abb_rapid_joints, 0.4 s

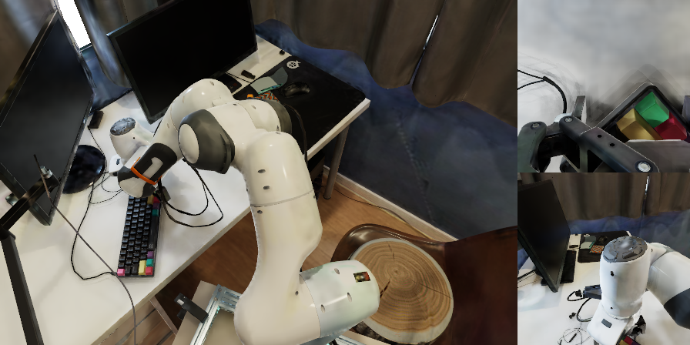R joints 39 49 25 -102 -35 143 -76, 571 -284 -1, -1 0 -100, -95 30 1, 88. Camera 0 207 1044, 22 -55 -81, -93 -36 -1
MoveAbsJ [38.9,48.8,25.4,-101.8,-35.3,142.8,-75.9], vmax, fine, tool0;
g_MoveTo 88.2;

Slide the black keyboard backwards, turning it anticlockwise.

MoveAbsJ [38.9,48.2,25.1,-102.2,-35.4,142.8,-75.3], vmax, fine, tool0;
